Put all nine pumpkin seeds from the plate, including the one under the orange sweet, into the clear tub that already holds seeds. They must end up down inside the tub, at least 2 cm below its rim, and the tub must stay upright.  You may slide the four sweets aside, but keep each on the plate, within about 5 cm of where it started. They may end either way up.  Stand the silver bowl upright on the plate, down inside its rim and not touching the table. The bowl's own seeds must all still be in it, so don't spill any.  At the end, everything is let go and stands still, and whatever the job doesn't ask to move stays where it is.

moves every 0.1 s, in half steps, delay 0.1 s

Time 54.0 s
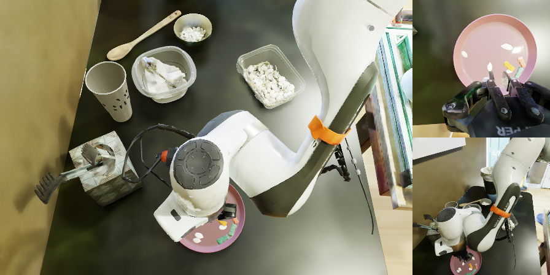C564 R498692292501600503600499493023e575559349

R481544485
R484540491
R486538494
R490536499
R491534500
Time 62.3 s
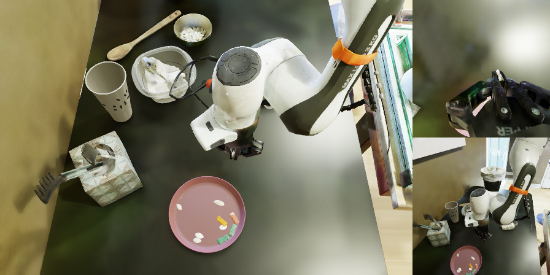C564 R519689335505600501594496466009e587538367

R530450577501520506491
R531450579502522508491
R536450587502524508491
R528452573504520507491
R529452575503520505491
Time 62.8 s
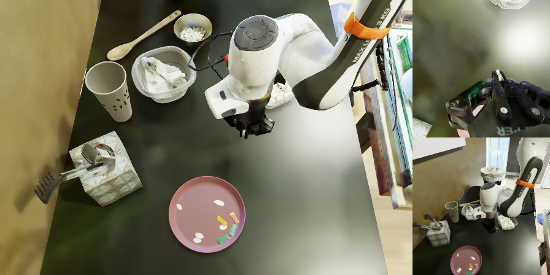C564 R525687347504600501590496456009e592533371

R530452577501522506491
R534452584501524506491
R528456573502518508491
R530456577504518507491
R530458577504518507491
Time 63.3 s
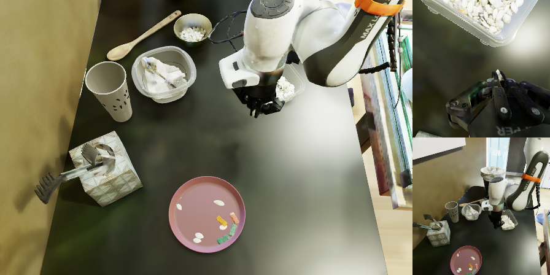C564 R532685360504600500583497445009e598528376

R532458585501520506491
R525460573501516506491
R526462577501516506491
R528462581504516507491
R530464586504518507491
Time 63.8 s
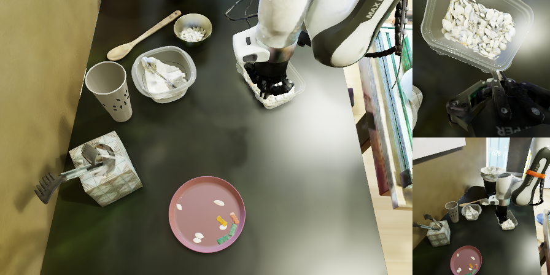C564 R539683374504600500576497435009e603525379

R523464572504514507491
R524476574501516506491
R524488574501518506491
R527498579501518506491
R519498565503514505491
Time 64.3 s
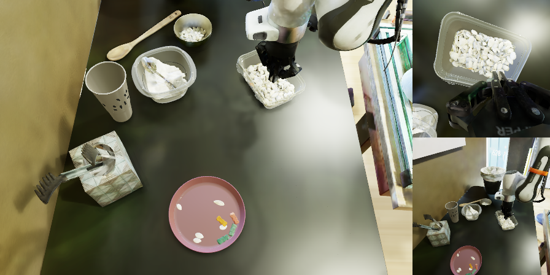C564 R547684387503600500568498426009e606524382

R507512546503512505491
R495522525501510506491
R487530514501510506491
R485532510502510504491
R482528509502510504491
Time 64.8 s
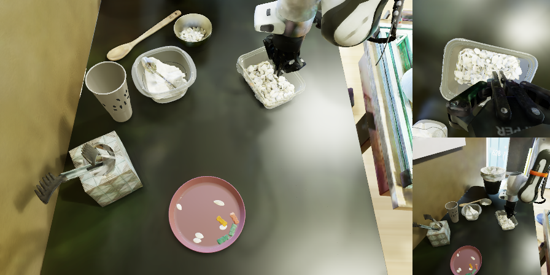C564 R551689393502600499562498422009e603526385

R480520509502508504491
R473514510502506504491
R472510511502506504491
R469510510504506503491
R469510510505506504491
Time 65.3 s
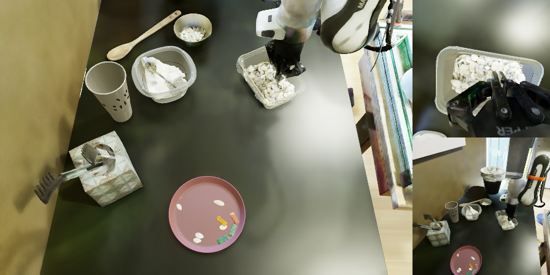C564 R552695393502600499559498419009e598529387

R471506509505504504491
R470500507
R470496507
R470492507
R470490507
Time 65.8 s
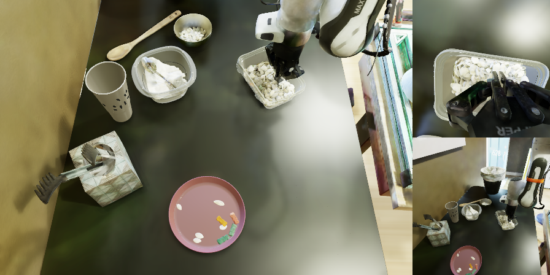C564 R552696394502600499558498418009e596531386

R470488507
R473490505
R483492502
R494496501
hold
